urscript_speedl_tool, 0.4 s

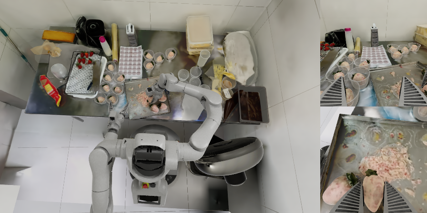R -54 1292 467, -33 94 -10, -31 0 95, 44. L -276 1157 395, 4 37 93, 100 2 -5, 119. Camera 1334, 1 95 30, 100 -2 0

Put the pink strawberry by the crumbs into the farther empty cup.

speedl(in_tool([-0.075, 0.048, -0.180, -0.16, -0.01, 0.52]), a=5) # right
rq_move(166) # right
speedl(in_tool([0.000, 0.000, 0.000, 0.00, 0.00, 0.00]), a=5) # left
rq_move(2) # left
